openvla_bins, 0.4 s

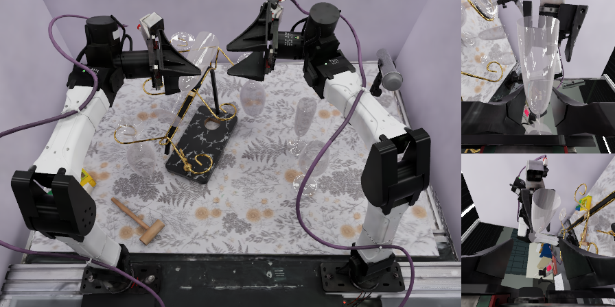R 6 -205 741, -100 -6 3, 1 29 96, 91. L -77 -166 740, 98 -10 17, 12 -36 -93, 46. Camera 940, -2 -52 -85

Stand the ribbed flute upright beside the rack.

127 128 129 125 127 128 255 131 129 126 131 129 129 110
